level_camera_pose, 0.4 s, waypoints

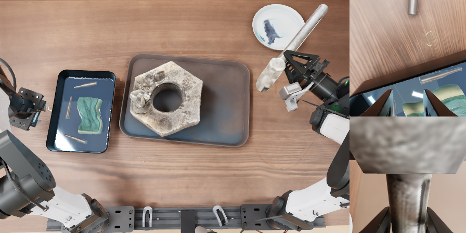R 299 695 381, -71 -1 70, 0 -100 -1, 31. L -389 817 259, 3 99 10, 33 -10 94, 29. Camera 913, 0 95 30, 100 -1 0
R575674345429499570500400499031 L403704315503599510533490594029

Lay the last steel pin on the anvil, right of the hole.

R575674345429499570500400499000 L386717325502600502539497592030
